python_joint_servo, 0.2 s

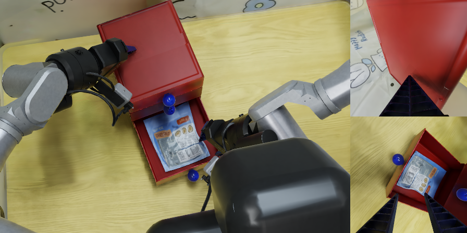R joints -98 -53 110 -130 -50 38 -104, 265 -22 116, 7 41 -91, 71 62 34, 51. L joints -60 70 -57 -92 -65 -35 57, 501 111 233, 33 -69 -64, -9 65 -75, 0. Camera 48 109 1266, 26 -6 -96, -21 -98 0
right.servo_j([-1.715, -0.928, 1.923, -2.276, -0.867, 0.658, -1.820])
right.gripper.move(0.051)
left.servo_j([-1.049, 1.217, -1.000, -1.603, -1.135, -0.619, 0.997])
left.gripper.move(0.000)

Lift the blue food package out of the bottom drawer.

right.servo_j([-1.682, -0.866, 1.796, -2.206, -1.051, 0.827, -1.821])
right.gripper.move(0.052)
left.servo_j([-1.047, 1.217, -1.009, -1.599, -1.138, -0.629, 0.995])
